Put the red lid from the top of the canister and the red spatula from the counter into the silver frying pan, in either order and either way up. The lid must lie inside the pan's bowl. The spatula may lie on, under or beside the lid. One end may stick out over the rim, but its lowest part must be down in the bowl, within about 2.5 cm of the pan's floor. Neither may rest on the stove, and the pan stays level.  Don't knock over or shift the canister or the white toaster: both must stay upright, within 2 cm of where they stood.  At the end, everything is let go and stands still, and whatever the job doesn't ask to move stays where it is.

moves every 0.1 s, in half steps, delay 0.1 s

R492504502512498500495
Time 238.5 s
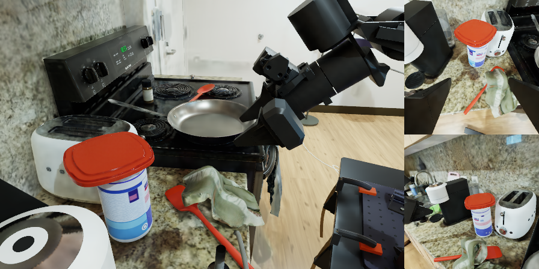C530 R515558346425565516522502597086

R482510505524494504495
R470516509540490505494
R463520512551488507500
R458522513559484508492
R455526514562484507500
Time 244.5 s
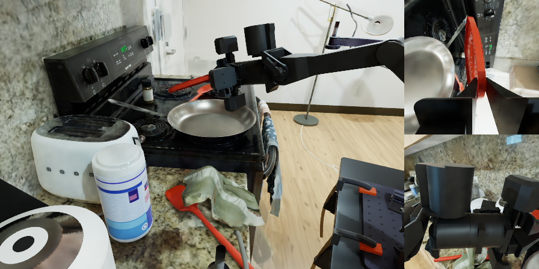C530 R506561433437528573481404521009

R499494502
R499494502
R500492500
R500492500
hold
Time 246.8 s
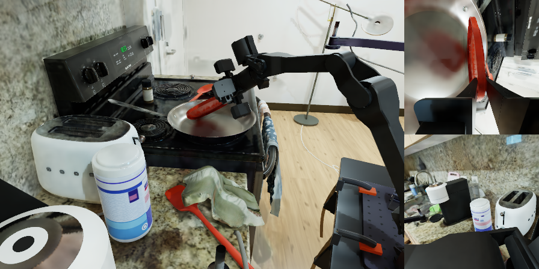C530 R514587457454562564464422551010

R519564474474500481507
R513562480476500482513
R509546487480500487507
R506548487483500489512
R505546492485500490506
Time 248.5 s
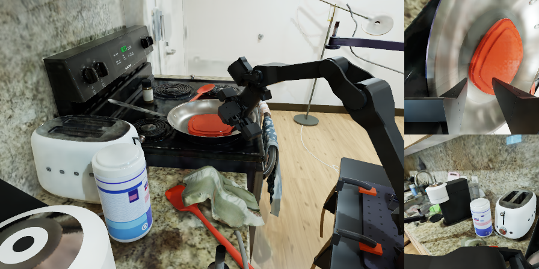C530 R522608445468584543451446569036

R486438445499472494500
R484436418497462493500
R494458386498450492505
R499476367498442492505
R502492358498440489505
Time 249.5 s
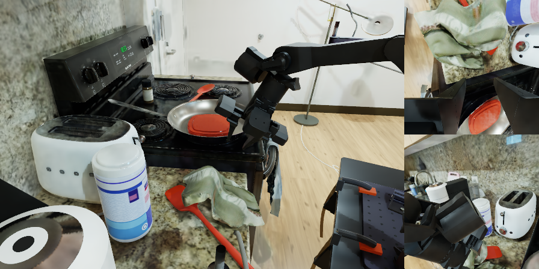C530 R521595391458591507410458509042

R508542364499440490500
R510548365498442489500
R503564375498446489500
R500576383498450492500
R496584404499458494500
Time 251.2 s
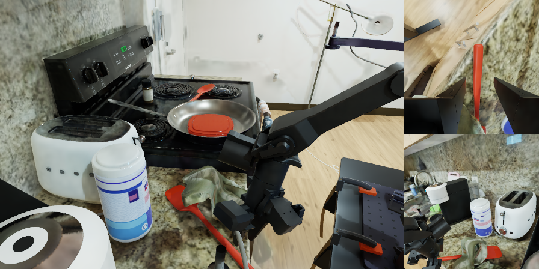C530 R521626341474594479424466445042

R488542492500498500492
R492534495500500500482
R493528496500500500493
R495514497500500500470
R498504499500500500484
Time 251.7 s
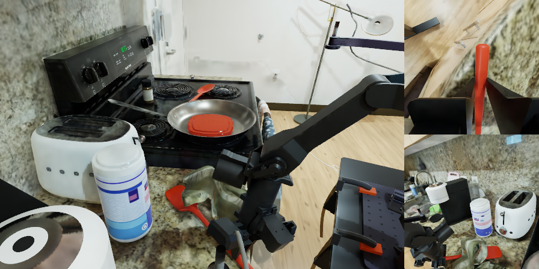C530 R519633340474594479424467444014

R500500500498500499488
R500500500498500499490
R500502500500500500490
R500502500500500500490
hold
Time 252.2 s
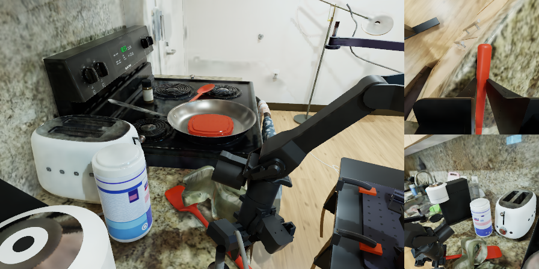C530 R518633340474594479424467444010

hold
hold
hold
R494488501500504500490
R487476501501508498490
R453478505501520498490
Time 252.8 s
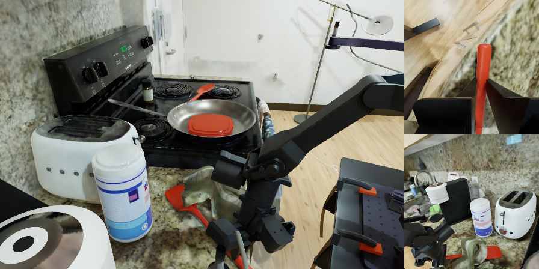C530 R518633340475594479423467446010

R424486510502532501490
R401490512502542501490
R393492513501546498490
R393490513503546499490
R399490512503544499490
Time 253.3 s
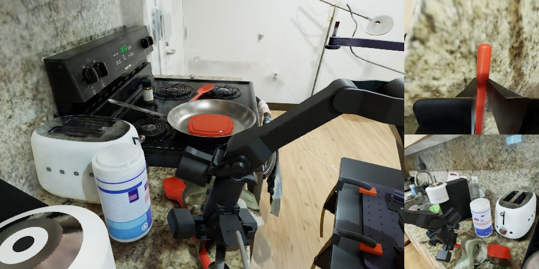C530 R497630342471595488409469471010

R427476509500532500490
R450460508501522503490
R478426507500508507490
R495398508499500509490
R508380520501500510490
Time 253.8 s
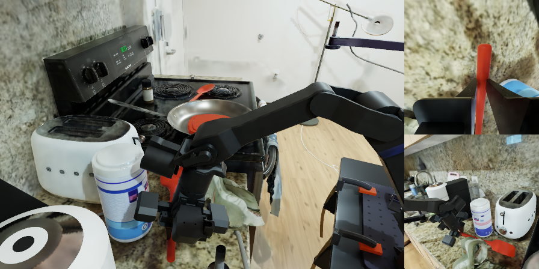C530 R484620344469595495406468491010

R515376532501500510490
R538398559500500507490
R557420581
R570446601
R575460609
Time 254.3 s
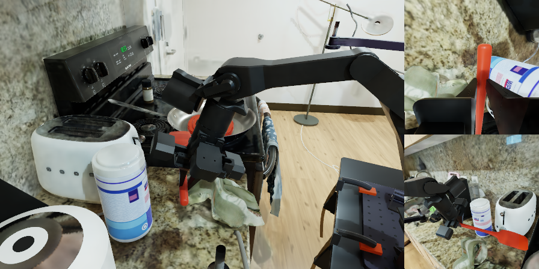C530 R494594360463593495408463491010

R569472617499502502490
R561478626
R550490631498504506490
R541500635498504506490
R527508623498504506490
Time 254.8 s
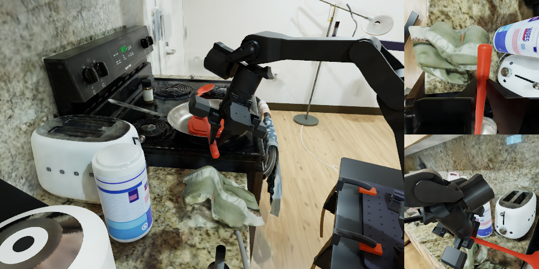C530 R507591388461592494408460494010

R517510612498502506490
R508510579498502506490
R504506555
R502502526
R499498509
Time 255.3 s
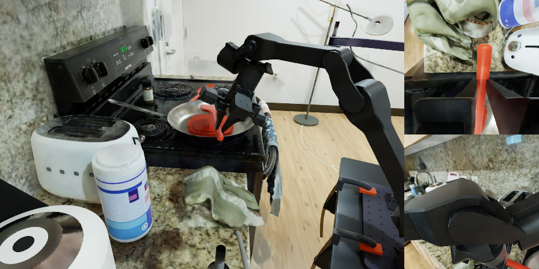C530 R511594410457590493410457497010

hold
hold
hold
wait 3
R500516512498500503490
R501534524495500504490
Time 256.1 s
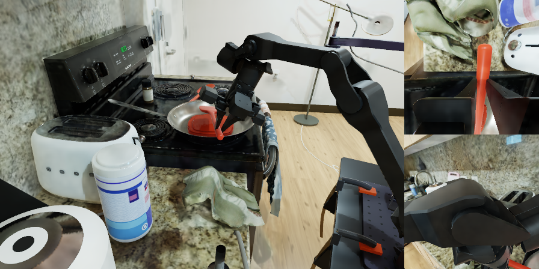C530 R511594410457590493410456497010

R500542526
R497542522496500499490
R498530511497500498490
R499524504499500494490
R502514501
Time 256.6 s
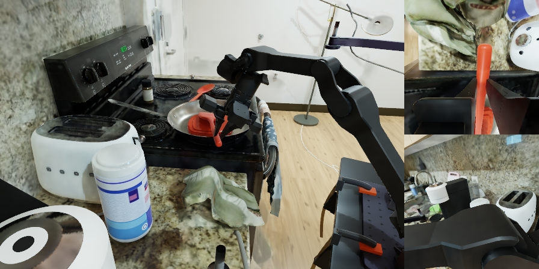C530 R510602415456589490410456498010

R502506501
hold
hold
R500502500500500500535
R502502501500500500535
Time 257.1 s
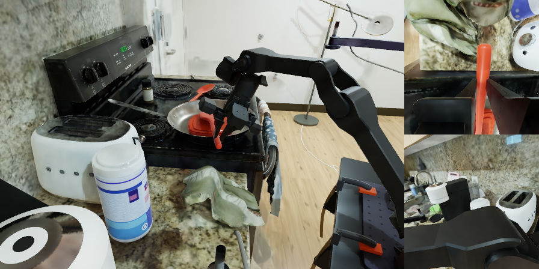C530 R510604415458590490410457497012

R502500501500500500530
R500498500500500500508
R507480500504500505500
R518462502506500509500
R530438498508500513512
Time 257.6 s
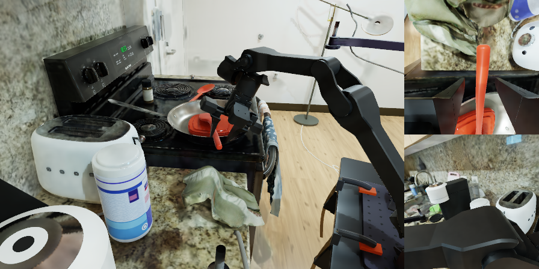C530 R512600415455589492411455497045

R536426493510500514512
R528440490508500510521
R519460493506500506510
R509484497502500504507
R504496501
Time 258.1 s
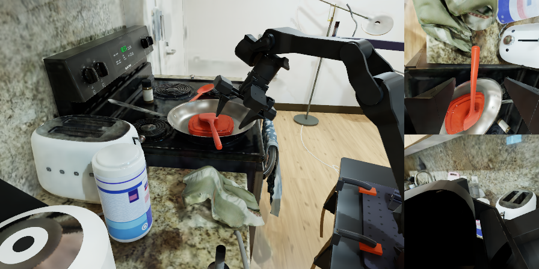C530 R518588414448586497415448495072

hold
hold
hold
hold
hold
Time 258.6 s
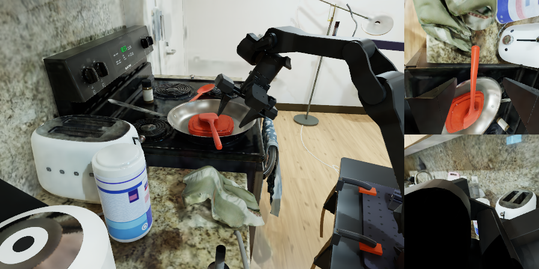C530 R518588414448585497415448495070

hold
hold
hold
hold
hold
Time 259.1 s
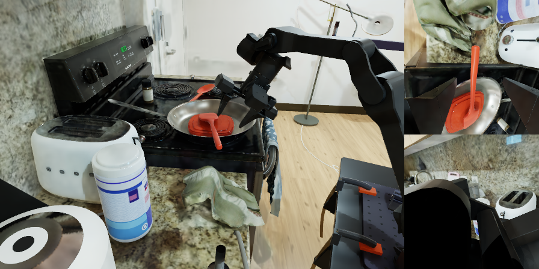C530 R518587414448585497415448495070

hold
hold
hold
hold
hold
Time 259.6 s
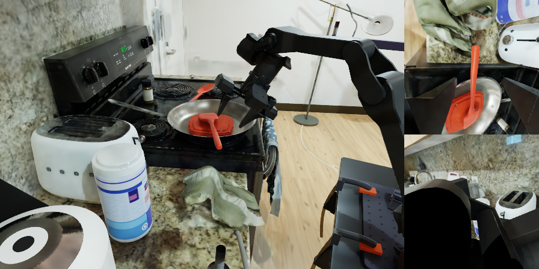C530 R518587414448585497415448495070

done
